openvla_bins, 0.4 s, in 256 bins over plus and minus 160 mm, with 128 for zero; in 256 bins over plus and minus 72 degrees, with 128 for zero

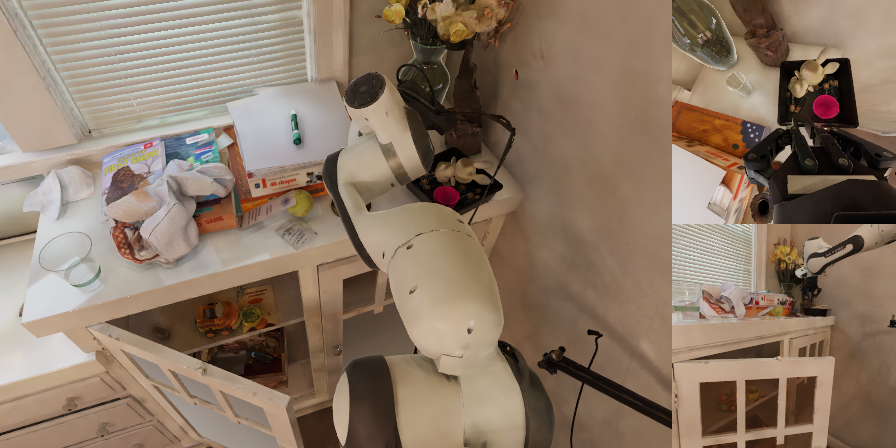R 179 -125 960, 40 23 89, 56 71 -43, 20. Camera 754, -1 -65 -76

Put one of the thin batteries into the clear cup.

129 128 127 128 128 128 59
